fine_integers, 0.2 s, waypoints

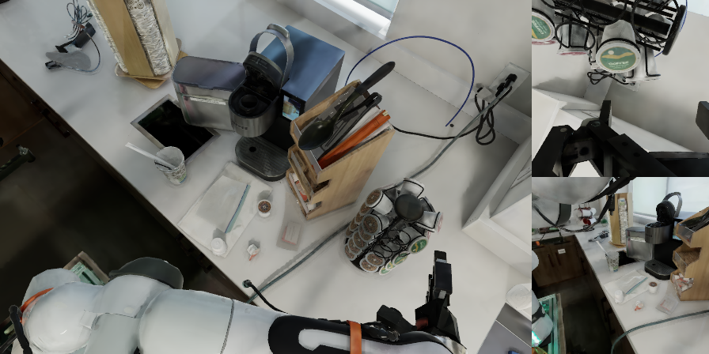R 609 -534 348, 89 32 -32, 19 37 91, 77. Camera 263 -377 1056, 35 30 -89, 65 -76 0
60884,-53408,34782,9300,18349,10763,7728

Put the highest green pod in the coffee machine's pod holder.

61645,-52759,32782,9316,18402,10682,7168
